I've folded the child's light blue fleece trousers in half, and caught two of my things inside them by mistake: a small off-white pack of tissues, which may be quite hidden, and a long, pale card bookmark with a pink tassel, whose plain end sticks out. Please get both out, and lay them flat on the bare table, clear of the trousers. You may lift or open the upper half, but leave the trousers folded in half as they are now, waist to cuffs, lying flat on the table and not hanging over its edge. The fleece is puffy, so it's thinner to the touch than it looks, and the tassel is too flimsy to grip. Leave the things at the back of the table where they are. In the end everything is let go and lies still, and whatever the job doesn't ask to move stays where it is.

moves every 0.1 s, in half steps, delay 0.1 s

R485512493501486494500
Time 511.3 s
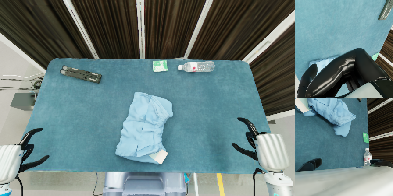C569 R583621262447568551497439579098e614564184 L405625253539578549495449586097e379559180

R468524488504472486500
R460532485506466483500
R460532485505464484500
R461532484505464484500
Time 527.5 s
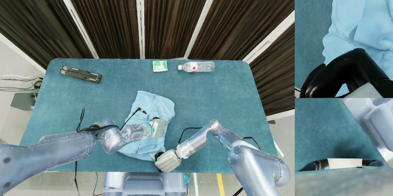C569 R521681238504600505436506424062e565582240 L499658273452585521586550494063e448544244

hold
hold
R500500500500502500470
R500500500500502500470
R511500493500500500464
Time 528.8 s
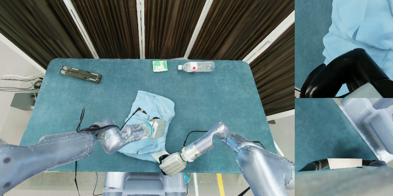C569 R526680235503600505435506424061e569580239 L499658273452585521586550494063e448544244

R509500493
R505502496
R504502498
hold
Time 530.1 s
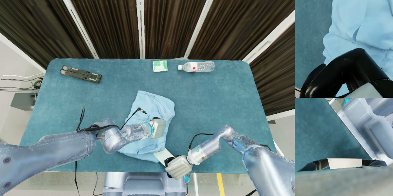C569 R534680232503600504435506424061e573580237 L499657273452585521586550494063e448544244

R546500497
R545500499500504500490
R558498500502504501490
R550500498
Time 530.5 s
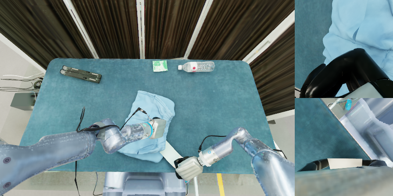C569 R545680231503600504433505426061e579582234 L499657273452585521586550494063e448544244

R547500500500512500490
R552500503500520500490
R559500503500530500490
R554498507500536500490
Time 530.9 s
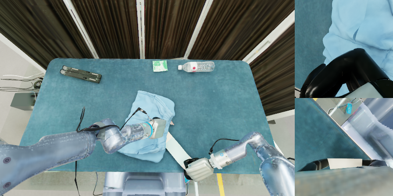C569 R555681230504600504426505432061e585585229 L499657273452585521586550494063e448544244

R547500507500538500490
R539500512502538501490
R531500514502538501490
R525500513501538503490
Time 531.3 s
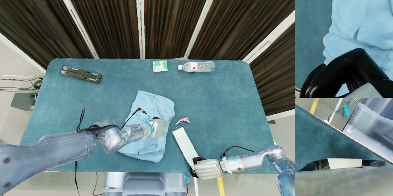C569 R564681231504600502412505453061e594585221 L499657273452585521586550494063e448544244

R520500514499538502490
R517502515499538502490
R513502517501536503490
R511502516501536503490
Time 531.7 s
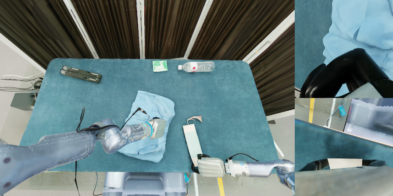C569 R567681233503600501403503478061e599584215 L499657273452585521586550494063e448544244

R508502519500538500490
R508502519500538500490
R505502519499536502490
R503502518502532501490
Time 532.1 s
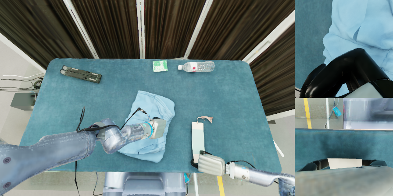C569 R569682236502600500400502503061e603582210 L499657273452585521586550494063e448544244

R501502514502524501490
R499502513499524502490e504496493
R499502518502526501490e504496493
R500504512500524500490
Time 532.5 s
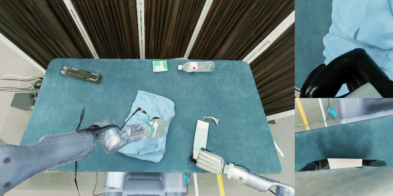C569 R568683239500600500402500521061e605581207 L499657273452585521586550494063e448544244

R501502505498514499490
R501498505
R504498505
R502498504
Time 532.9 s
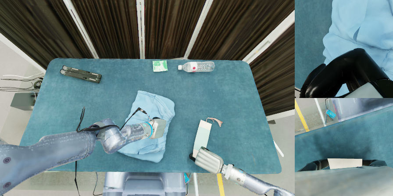C569 R568683239501600499404501529061e606580206 L499657273452585521586550494063e448544244

R501498505
R501498505
R502500504
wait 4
R500500500501500503515 L528512500
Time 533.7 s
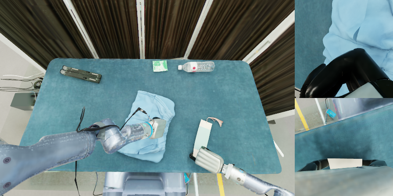C569 R568683240501600500404501529062e606580206 L499657273452585521586550494063e449544244

R500500500502500501515 L557522499501502498500
R498500496500500500513 L561524495
R498500496497500501516 L558524497
R502500501500500500516 L562526498502502501500
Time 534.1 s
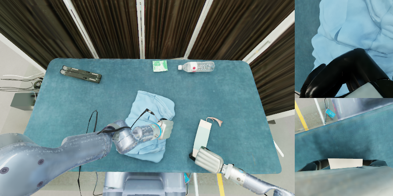C569 R568683240500600500404500530066e606580206 L509661273453585521587550494063e456549244

R502500501501498498510 L559526496
R498476499500500500505 L554532495500504500500
R498452499500500500505 L556538496
R503460502 L540526496
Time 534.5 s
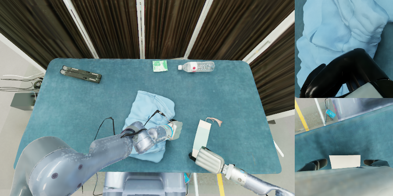C569 R568680239500600500404500529076e606578207 L521667273453585523586550493063e466556242

R507464511 L519534495
R508456519 L509546501
R507462520500506500500 L502550497
R506478517500512500500 L499540497
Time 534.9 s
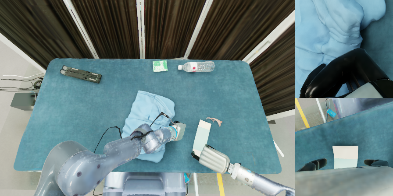C569 R569672242500600500405500530076e607569208 L525675272453585523586550492063e469565241

R505488515500514500500 L490522501
R507490516500514500500 L479512499
R506490517500514500500 L471504501
R508490519500514500500 L466504503
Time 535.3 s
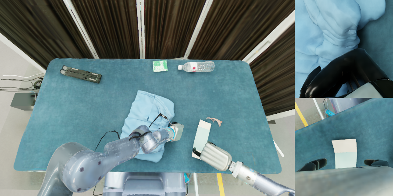C569 R570669245500600500408500538076e608566207 L523679272454586523587549492063e467569242

R508490521500514500500 L479502504502502501488
R508490521500514500500 L493504503502502501488
R507490523500514500500 L506502501500500500482
R508490521500514500500 L512502500500500500488
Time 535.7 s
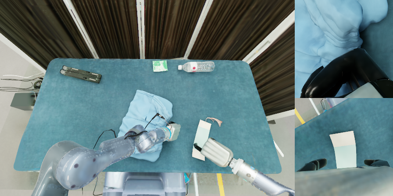C569 R571667249500600500412500547076e608564207 L520679273453585524586550492048e465568243

R507492523500514500500 L513502498499500502482
R505492522500514500500 L512502496499500502488
R504492521500514500500 L514500497500500500483
R503492523499514502500 L513502498500500500489
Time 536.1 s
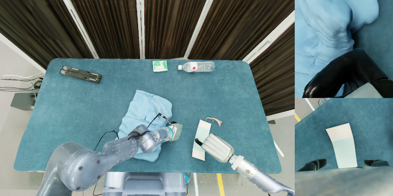C569 R572665254500600501416500555076e608562206 L523679273453585524586550492020e467569242

R501494522499514502500 L510502499500500500487
R498494522500512500500 L510500499498500499493
R496494523500512500500 L508500498
R496496523500514500500 L501500498
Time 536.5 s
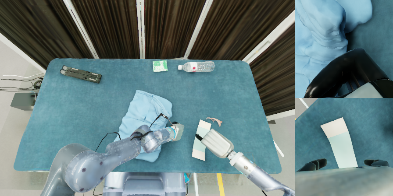C569 R572664258500600500422499562077e608561206 L525680273453585524586550491000e468570241

R493496524500512500500 L495482501498500492500
R488496523499510502500 L492462502495500485500
R486496524499510502500 L489446510493498477500
R483498525499510502500 L490442508491498476500
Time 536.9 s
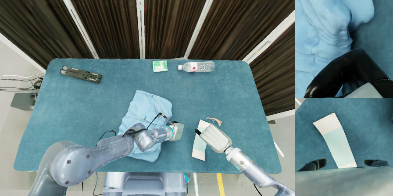C569 R571663263500600501427500568077e608561207 L524675272459589522589544490000e460569244

R479500523499510502500 L483436509490496473500
R479500523499510502500 L481430508490498471500
R483500513499508502500 L483454506493498480500
R483500513499506502500 L479456508491498480500
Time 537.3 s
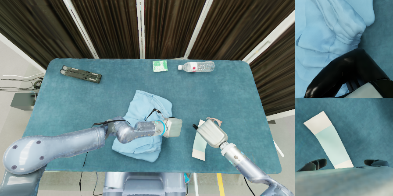C569 R568663267500600501432500573077e608562208 L521663274476596516596526488000e439571246

R480502514499508502500 L474444505489500475500
R482502515499506502500 L472448511489496475500
R478502513498506503500 L470450508489498475500
R479502515499508502500 L465446507489500472500
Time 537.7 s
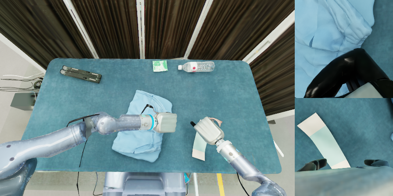C569 R566663270500600501435500576077e607564210 L516653276491599511599510487000e424578242

R478502513499506502500 L468456511488498477500
R480502514499506502500 L465458512488498477500
R478502517499508502500 L458452512489500472500
R477502514499506502500 L459460515489498475500
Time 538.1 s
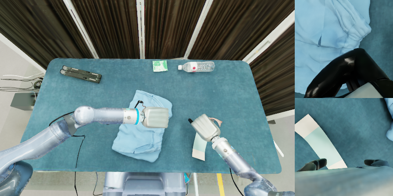C569 R563663273501600500439500579077e605566212 L509644278508600505599493486000e415584236

R477500514501506503500 L460462513489498475500
R482500515499508502500 L458464512489500475500
R480500514499506502500 L456466515490498478500
R486500508 L476480504494500487500
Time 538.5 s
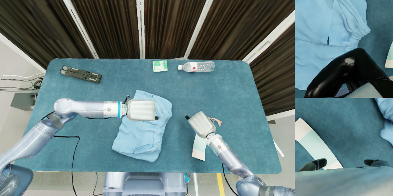C569 R560664276501600500443500582077e604568215 L501636282525597499596475488000e412588233

R487502506501502503500 L481484505496500488500
R489502507499504502500 L478486505497500486500
R490500508 L478484510496498488500
R491498507500504500500 L483488506495500490500
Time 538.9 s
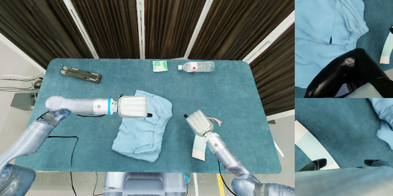C569 R558664278500600500445500583077e602569217 L496633283533594496594467489000e413590232

R491500504 L487490506496500491500
R489500503 L492488502498500492500
R492500505 L491488504500500493500
R492500505501502503500 L490490505499500495500
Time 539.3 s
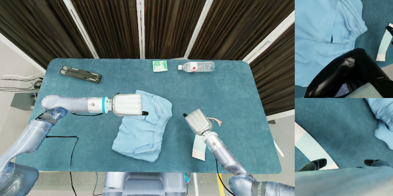C569 R557664279500600500446500584077e601569218 L493632284538592494592462490000e414590233

R493502503 L490492505497500493500
R496502502 L495492501
L500494500
L502496501
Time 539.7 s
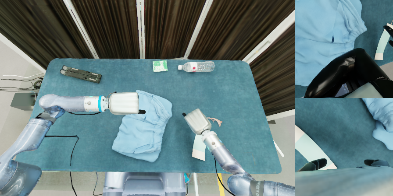C569 R556664279499600500447499585077e601570218 L491631284541591492591459491000e415590234

hold
hold
hold
hold
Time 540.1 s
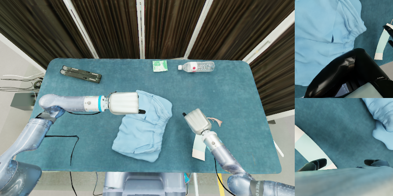C569 R556664279499600500447499585077e602570217 L491631285541591492591459491000e415590234

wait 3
R512504472500486500500 L511514493504500512514
R525508447500472500500 L522528487510500527510
R533512452499478495500 L513528489507500523506
R534510455500478493500 L510530495509500524512
R531508444501472498500 L515538490509500531512
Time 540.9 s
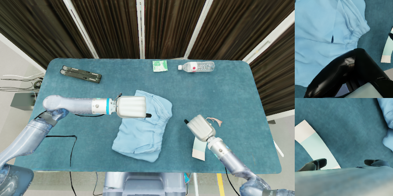C569 R559665272498600500435499576077e605568212 L495634282529596496595471488007e411588232

R533512452500478496500 L513528489507500523508
R532510454501476494500 L513528494510498522514
R530506446501470498500 L517534491510500529513
R532508454500478496500 L514528492509502524508
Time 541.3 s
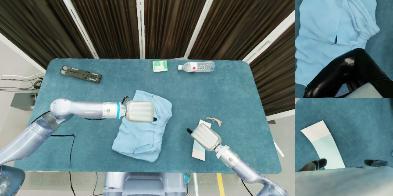C569 R563667262498600500423499564077e607566208 L499640280512599501599488488020e410584233

R529508455502478497500 L515526495510500522514
R529508443503472499500 L518534490510500529513
R529510452499478497500 L515524490510502522508
R523510453498476499500 L515524495512502523514
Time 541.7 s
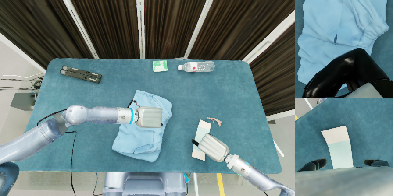C569 R569668252499600500413499550077e608566207 L503645277495600506599505487032e413577238

R527508444500470500500 L517534494512500531514
R522510452501478498500 L517524491510504522509
R509504477500492500500 L515524495512504523514
R499500495 L520534491512500531514
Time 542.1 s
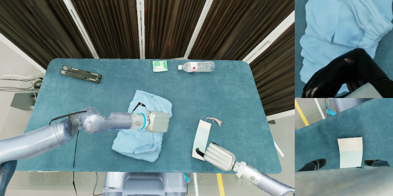C569 R573670244500600500407500537077e608568206 L507650276479597511597522488044e423567243

R502500497 L530536485516506535519
R500502496 L526536492518506536514
R500502496 L524536496518506536518
R500502496 L523536497518506536514
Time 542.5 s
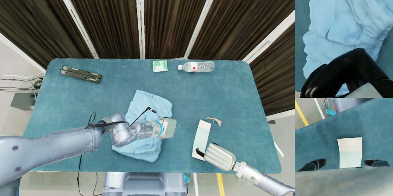C569 R573670244499600500407499536077e608568206 L512658272457588518589545490064e447553246

L519542495510504522510
L517544499504502509505
L508542498
L505524499
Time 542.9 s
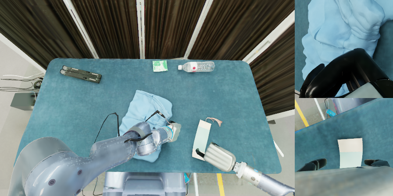C569 R574670244499600500407499536077e608568206 L516666271446581524582557491073e467553242

L504520500
L504520505
L502522501
L501518503
